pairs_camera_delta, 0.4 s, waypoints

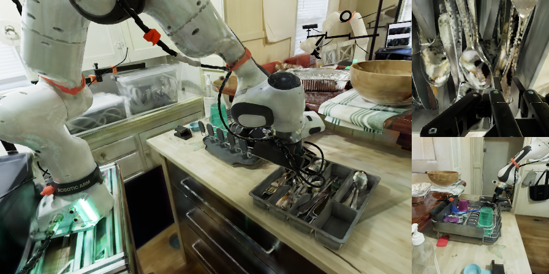R 277 101 734, 30 67 68, -72 -30 62, 15. Camera 495, -10 -89 -44

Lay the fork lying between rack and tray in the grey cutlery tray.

position x=-8 y=+1 z=-1 rotation rx=+0.6 ry=+0.3 rz=+0.2 grip=-15
